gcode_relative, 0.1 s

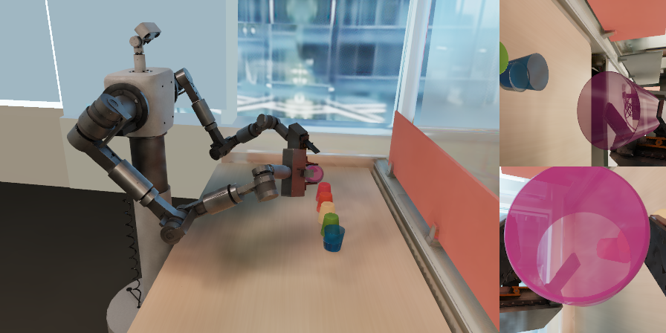R 670 -105 276, 58 76 -30, -1 -36 -93, 62. L 685 59 272, 56 -77 -30, 1 -35 94, 94. Camera 568 -1498 808, -9 93 -34, 100 10 0

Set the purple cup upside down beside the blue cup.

T1 G91 G1 X-0.3 Y-3.1 Z1.3 A-3.4 B0.2 C0.0 S43.8
T2 G91 G1 X-0.5 Y3.0 Z1.1 A3.2 B0.4 C0.0 S94.0
